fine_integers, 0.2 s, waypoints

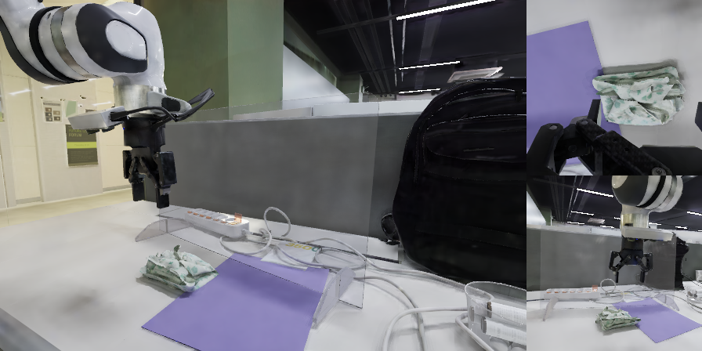R 427 83 183, 3 -1 -100, 19 98 0, 88. Camera 86 -335 303, 89 45 -12, 45 -89 1
42742,8264,18348,3039,30912,-108,8821

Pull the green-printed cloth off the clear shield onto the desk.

42987,8367,18306,3060,30867,5,8797
